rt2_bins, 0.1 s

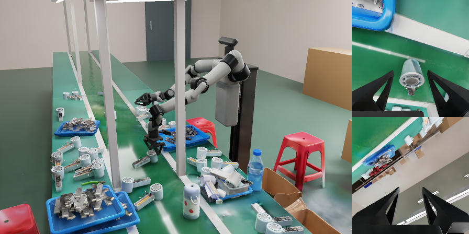R 519 -273 219, 99 13 -9, -5 83 56, 54. L 532 180 60, -2 0 -100, -29 96 0, 78. Camera 952 1704 839, -32 -88 -34, -94 34 0

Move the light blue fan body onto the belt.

0 128 128 128 128 128 128 98 129 128 142 128 129 127 29
